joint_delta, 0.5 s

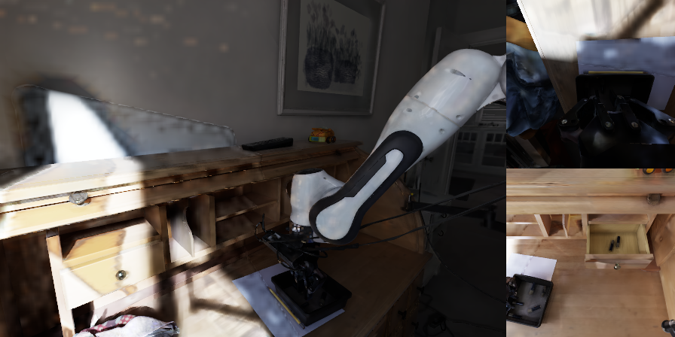R joints 23 24 -4 -122 0 145 121, 541 187 61, -2 -1 -100, 98 -20 -2, 26. Camera 179 679 539, 75 -63 -21, -65 -76 0

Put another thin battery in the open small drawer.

R492544507502503556481501
